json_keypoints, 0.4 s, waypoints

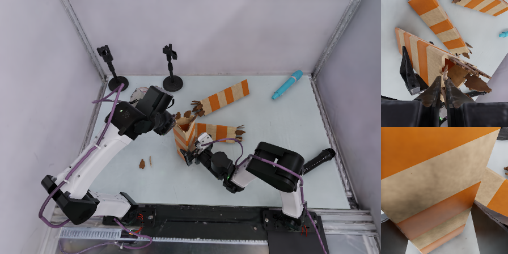R 272 80 100, 73 69 -2, 69 -73 0, 73. L 254 130 294, 63 -9 -77, 57 -61 54, 4. Camera -184 21 963, 53 6 -85, 4 -100 -4
{"right": {"points": [184.4, -2.8, 102.7, 239.7, 113.4, 100.0, 303.6, 45.7, 100.3]}, "left": {"points": [178.7, 140.2, 386.0, 261.3, 122.1, 300.0, 247.5, 136.9, 287.0]}}

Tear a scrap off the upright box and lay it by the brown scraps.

{"right": {"points": [183.6, -5.3, 95.1, 240.8, 108.4, 85.8, 300.5, 45.3, 87.6]}, "left": {"points": [170.2, 152.6, 379.8, 257.1, 116.6, 304.6, 253.0, 133.4, 294.6]}}
